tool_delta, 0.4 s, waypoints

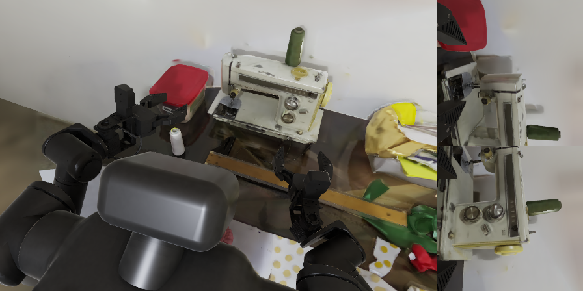R 246 653 530, 9 4 99, 99 8 -10, 108. L -130 585 655, 56 24 79, 81 1 -58, 80. Camera 822, 0 77 64, 100 0 0

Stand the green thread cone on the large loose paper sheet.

R515528457516494489500 L563575588493502500499
